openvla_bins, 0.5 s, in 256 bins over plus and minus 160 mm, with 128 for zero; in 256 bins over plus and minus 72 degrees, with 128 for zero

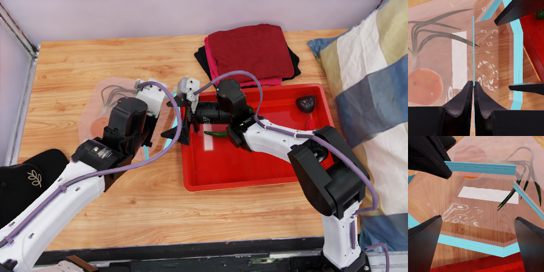R -97 -47 833, -99 -3 17, 10 -90 43, 88. L -150 -35 785, 12 -47 87, 93 36 7, 1. Camera 866, 0 -40 -92

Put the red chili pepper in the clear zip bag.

203 129 122 116 152 142 230 128 128 128 128 128 128 0
